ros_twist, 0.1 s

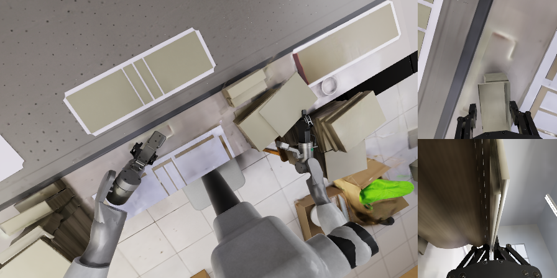R 255 -482 70, 95 -31 1, -1 0 100, 4. L 424 170 65, 10 -20 -97, -90 -44 0, 52. Camera 522 8 810, -23 -9 -97, -44 -88 19

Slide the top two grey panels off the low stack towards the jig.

right_twist: {linear: {x: 0.000, y: 0.000, z: 0.000}, angular: {x: 0.00, y: 0.00, z: 0.00}}
right_gripper: {position: 0.000}
left_twist: {linear: {x: 0.004, y: 0.002, z: 0.005}, angular: {x: 0.00, y: 0.00, z: 0.00}}
left_gripper: {position: 0.052}
